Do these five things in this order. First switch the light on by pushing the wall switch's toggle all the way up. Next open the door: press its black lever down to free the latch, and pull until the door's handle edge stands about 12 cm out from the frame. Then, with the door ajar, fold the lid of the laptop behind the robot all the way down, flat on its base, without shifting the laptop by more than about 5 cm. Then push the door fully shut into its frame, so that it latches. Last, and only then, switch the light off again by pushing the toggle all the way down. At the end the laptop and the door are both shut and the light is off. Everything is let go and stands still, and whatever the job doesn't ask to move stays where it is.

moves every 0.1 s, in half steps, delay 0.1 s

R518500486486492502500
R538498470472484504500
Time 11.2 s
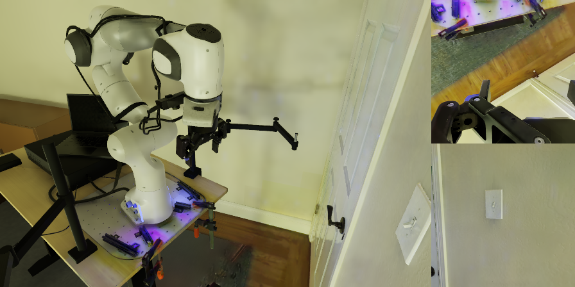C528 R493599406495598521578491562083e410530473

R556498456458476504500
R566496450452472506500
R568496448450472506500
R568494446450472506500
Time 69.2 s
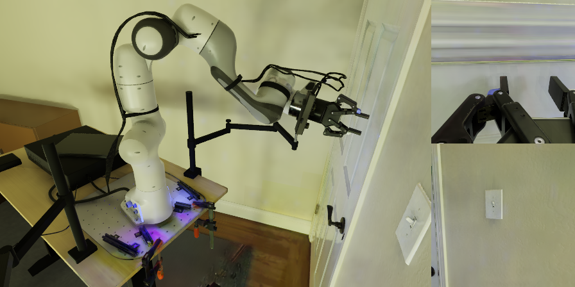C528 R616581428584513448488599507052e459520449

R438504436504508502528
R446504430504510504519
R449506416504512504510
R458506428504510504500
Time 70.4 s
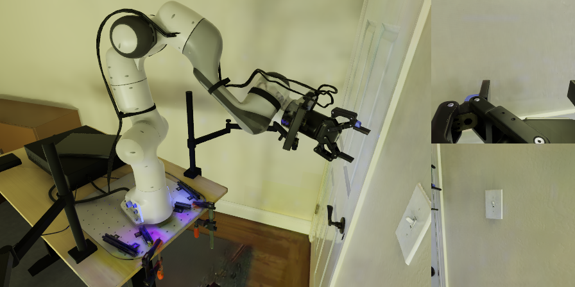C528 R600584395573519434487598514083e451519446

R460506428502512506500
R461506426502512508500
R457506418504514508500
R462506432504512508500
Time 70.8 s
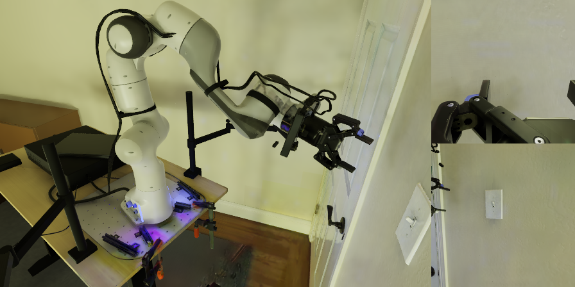C528 R596584383568520430487598516083e451519445

R464504428504512508500
R467504426504512506500
R467504416504514506500
R474502428504510506500
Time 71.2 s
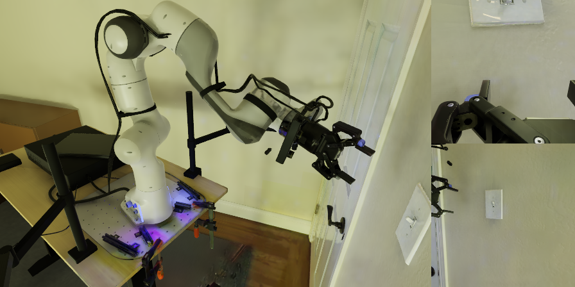C528 R590586372563523426487597518083e450519444

R477502426504510506500
R479504420504512508500
R477508410504514508500
R485510424504510508500
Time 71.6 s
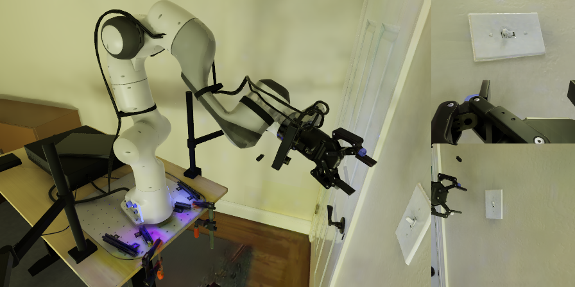C528 R584586361558524422487597521083e450519443

R497514422504508506500
R507516422504508506500
R513518420504506506500
R516516436502504506500
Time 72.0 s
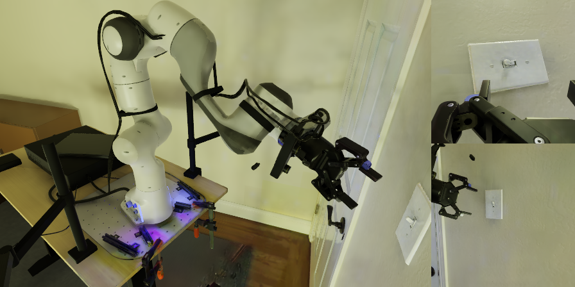C528 R581587350553526420487597523083e453520440

R524516444
R530516454
R532514460
R532512464
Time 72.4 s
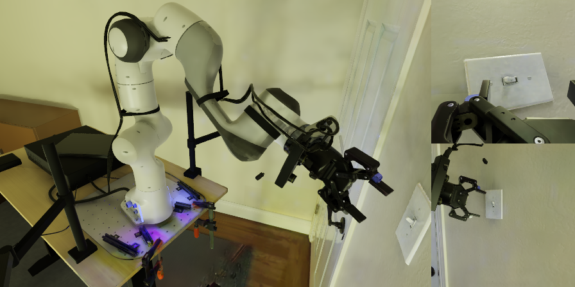C528 R583589342551527419486596524083e458521438

R528510468
R524508472
R522508474
R522508474
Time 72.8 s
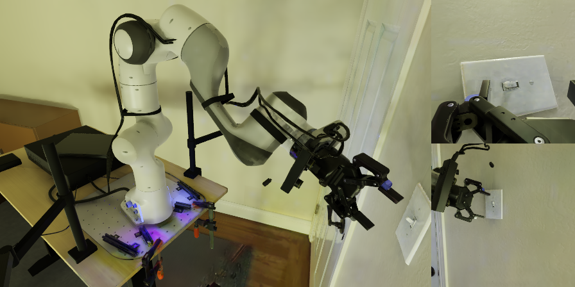C528 R585590339551528419485596523083e461522436

R522508474
R520508476
R516508482
R514506486
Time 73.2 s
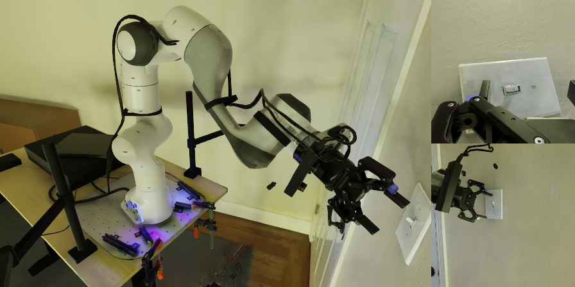C528 R586591337551528419485596523083e463523435

R512504490
R510504492
R510502492
R508504492
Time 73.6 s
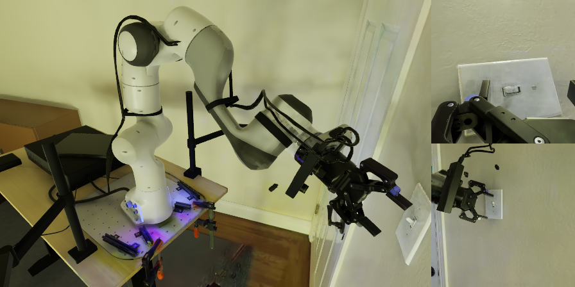C528 R587591336551528419484596523083e464523434

R508502494
R506502498
R504500502
R502500504
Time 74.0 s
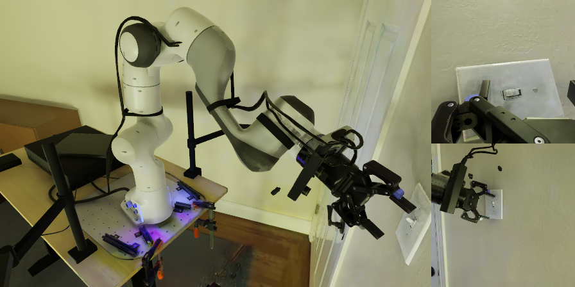C528 R588591335552528419485596524083e465523434

hold
hold
hold
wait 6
R498498500500500500460
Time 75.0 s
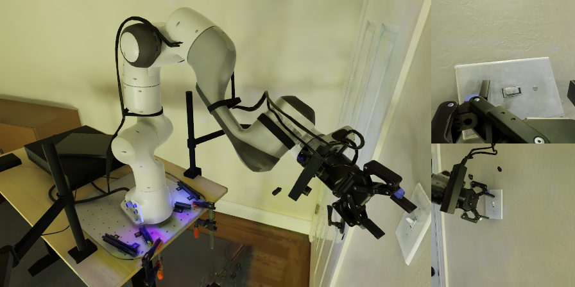C528 R588592335552528419485596524083e466523433

R498498500500500500460
R498498500500500500460
R498498500500500500460
R494498504500500500460
